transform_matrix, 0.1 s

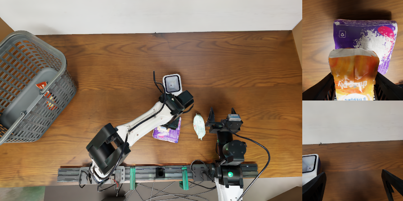R 242 -261 184, 99 -7 -9, -7 -100 2, 81. L 213 -31 102, -3 3 -100, -23 -97 -3, 49. Camera 39 30 944, 32 0 -95, -2 -100 0
right matrix: 0.096 -0.065 0.993 0.242 0.017 -0.998 -0.067 -0.261 0.995 0.023 -0.095 0.184; gripper: 0.081
left matrix: 0.973 -0.231 -0.026 0.213 -0.230 -0.973 0.034 -0.031 -0.033 -0.027 -0.999 0.102; gripper: 0.049

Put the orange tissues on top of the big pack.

right matrix: 0.096 -0.065 0.993 0.242 0.017 -0.998 -0.067 -0.261 0.995 0.023 -0.094 0.184; gripper: 0.080
left matrix: 0.981 -0.195 -0.016 0.211 -0.195 -0.981 0.013 -0.050 -0.018 -0.010 -1.000 0.091; gripper: 0.045
